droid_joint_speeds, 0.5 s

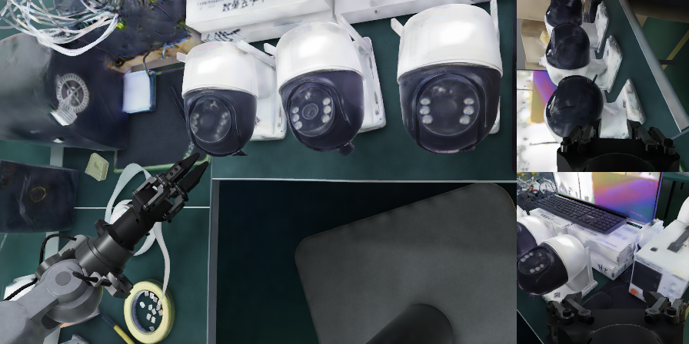R joints 83 -74 -87 116 3 -29 -78, 292 -448 190, 74 31 -60, 38 -92 -1, 89. L joints 4 -25 83 -97 39 -3 -28, 414 116 84, 47 -80 -36, -18 31 -93, 39. Camera 209 -290 693, 22 44 -87, -27 -83 -49

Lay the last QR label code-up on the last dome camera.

[0.00, 0.00, 0.00, 0.00, 0.00, 0.00, 0.00, 0.00, -0.02, 0.05, 0.00, -0.03, 0.01, -0.02, 0.01, 0.56]
